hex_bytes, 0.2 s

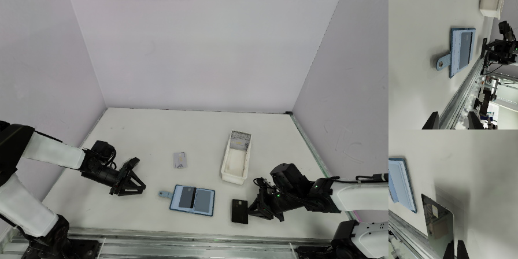R 201 627 315, -63 77 12, 75 64 -16, 2. L -180 599 379, 87 47 -10, 47 -88 -4, 30. Camera 664, 1 65 76, 100 -2 0

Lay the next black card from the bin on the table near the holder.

8077FD7FF7F67F4800FFF800800800800800800AFA
